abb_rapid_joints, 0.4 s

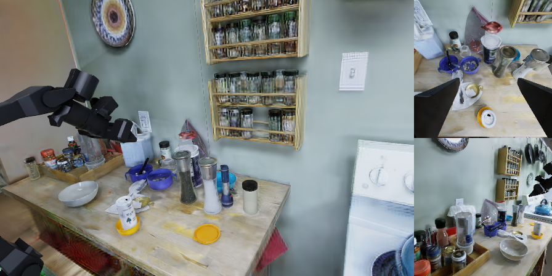R joints 0 72 80 -50 -1 -1, 352 0 298, 75 1 -66, 1 -100 0, 86. Camera -83 -604 533, 77 53 -35, 53 -84 -10
MoveAbsJ [-0.2,71.9,79.9,-49.5,-0.5,-0.9], vmax, fine, tool0;
g_MoveTo 86.0;

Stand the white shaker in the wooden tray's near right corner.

MoveAbsJ [-0.5,69.0,74.6,-47.2,-0.7,-1.0], vmax, fine, tool0;
